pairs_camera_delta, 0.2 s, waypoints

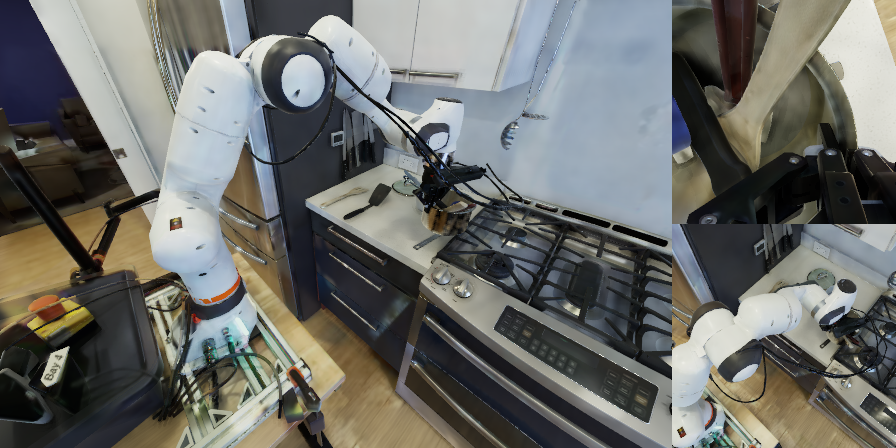R 316 -51 872, 7 78 62, -95 24 -19, 5. Camera 634, -2 -81 -58

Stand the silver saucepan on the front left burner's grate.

position x=+118 y=+39 z=-85 rotation rx=+1.3 ry=-0.6 rz=-1.1 grip=-5
